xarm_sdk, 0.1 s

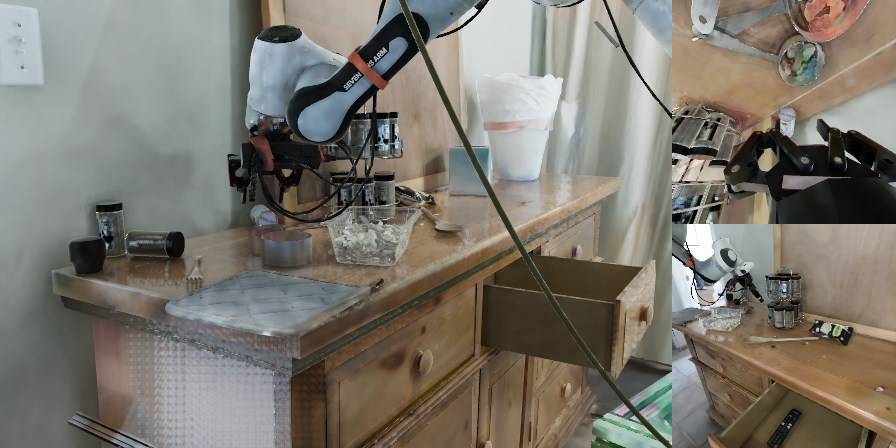R 792 196 363, 48 -21 -85, 44 90 3, 66. Camera -231 906 547, 74 -65 -19, -66 -75 0
arm.set_servo_cartesian([791.7, 196.0, 363.1, 177.9, 31.6, 152.7])
arm.set_gripper_position(637)

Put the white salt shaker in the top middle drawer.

arm.set_servo_cartesian([792.6, 180.9, 365.2, 180.4, 33.2, 151.5])
arm.set_gripper_position(628)
